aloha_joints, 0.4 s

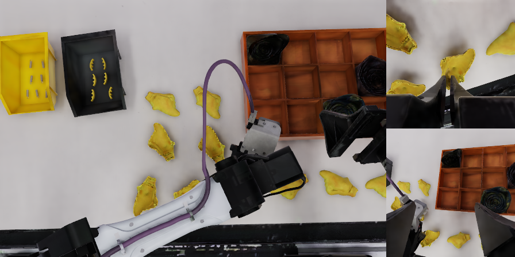R joints -1 52 63 -36 -12 11, 289 -258 304, 88 22 -42, 11 -96 -27, 87. L joints -66 123 103 -54 -12 -46, 199 -112 76, 29 -16 -94, -33 -94 6, 6. Camera 155 -8 863, 19 0 -98, 0 -100 0
[-1.147, 2.154, 1.802, -0.940, -0.208, -0.796, 0.07, -0.009, 0.911, 1.094, -0.632, -0.213, 0.198, 1.00]

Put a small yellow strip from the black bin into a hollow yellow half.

[-1.174, 2.195, 1.835, -0.968, -0.220, -0.840, 0.00, -0.009, 0.911, 1.094, -0.632, -0.213, 0.198, 1.00]
